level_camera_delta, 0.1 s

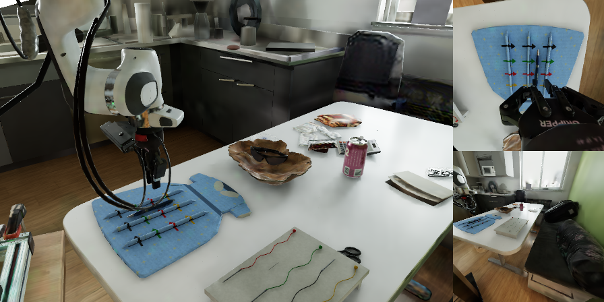R -195 477 796, 0 100 0, -58 0 81, 30. Camera 572, 0 44 90, 100 0 0

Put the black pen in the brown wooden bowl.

R500503501500500501501
